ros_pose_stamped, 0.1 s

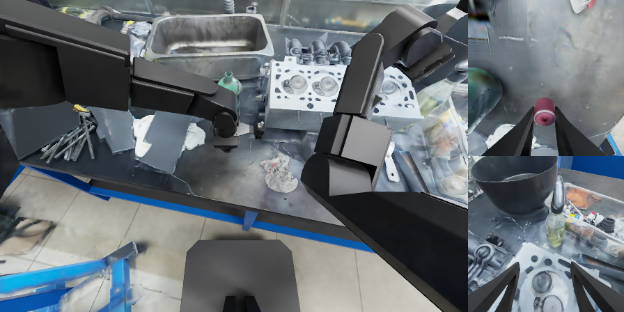R 621 -420 258, 28 -79 -55, -95 -31 -4, 63. L 518 47 53, 2 1 -100, -100 1 -2, 24. Base. Camera 219 24 515, 50 0 -87, 0 -100 -1
right_pose: {position: {x: 0.6209, y: -0.4199, z: 0.2579}, orientation: {x: 0.706, y: -0.525, z: 0.395, w: 0.264}}
right_gripper: {position: 0.0632}
left_pose: {position: {x: 0.5177, y: 0.0474, z: 0.0534}, orientation: {x: -0.704, y: 0.710, z: -0.006, w: 0.011}}
left_gripper: {position: 0.0241}
base: {forward: 0.0000, left: 0.0000, turn_left: 0.000}

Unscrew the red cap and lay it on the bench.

right_pose: {position: {x: 0.6322, y: -0.4797, z: 0.2573}, orientation: {x: 0.684, y: -0.549, z: 0.378, w: 0.296}}
right_gripper: {position: 0.0633}
left_pose: {position: {x: 0.5141, y: 0.0481, z: 0.0342}, orientation: {x: -0.709, y: 0.705, z: 0.000, w: 0.003}}
left_gripper: {position: 0.0002}
base: {forward: 0.0000, left: 0.0000, turn_left: 0.001}
